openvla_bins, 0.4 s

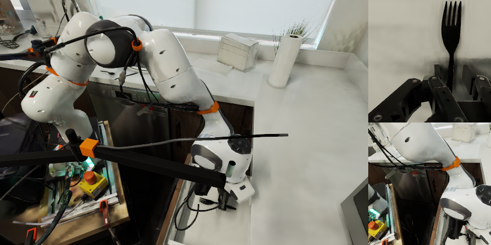R 143 316 778, -4 75 66, 27 -63 73, 34. Camera 615, 0 -76 -65

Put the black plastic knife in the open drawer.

117 66 113 126 114 125 98
